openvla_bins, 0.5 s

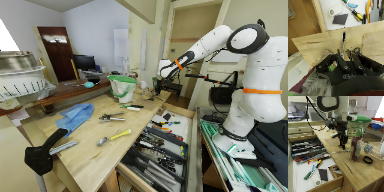R 154 -28 908, -7 83 56, -66 38 -64, 35. Camera 425, 5 -90 -44

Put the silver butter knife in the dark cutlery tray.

125 146 136 128 128 128 103
